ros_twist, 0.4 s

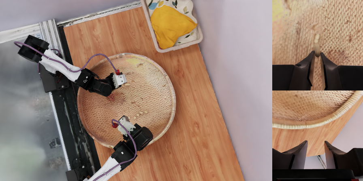R 345 -159 224, 36 28 -89, 78 43 45, 36. L 292 133 92, 79 0 -61, 1 -100 2, 12. Camera 282 -125 1493, 6 14 -99, 96 -28 2

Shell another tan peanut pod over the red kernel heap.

right_twist: {linear: {x: -0.048, y: 0.219, z: -0.003}, angular: {x: -0.03, y: -0.11, z: 0.61}}
right_gripper: {position: 0.036}
left_twist: {linear: {x: -0.016, y: -0.062, z: 0.035}, angular: {x: -0.17, y: -0.30, z: -0.86}}
left_gripper: {position: 0.008}
